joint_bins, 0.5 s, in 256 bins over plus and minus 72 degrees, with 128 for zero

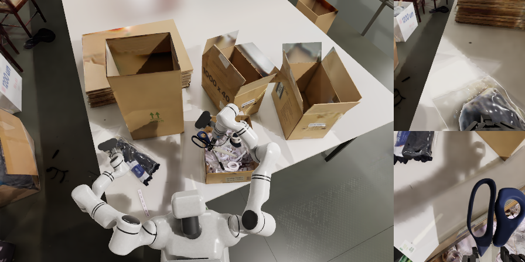R joints 84 73 -106 -60 -95 -108 169, 408 -118 239, 9 14 -99, 84 -55 0, 37. L joints -37 -73 130 77 154 52 -256, 534 429 49, 64 31 -70, 43 -90 -1, 0. Camera -148 -7 1297, 52 -4 -85, -7 -100 0

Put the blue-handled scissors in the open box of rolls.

110 121 129 125 125 133 123 62 129 127 124 142 125 143 129 0
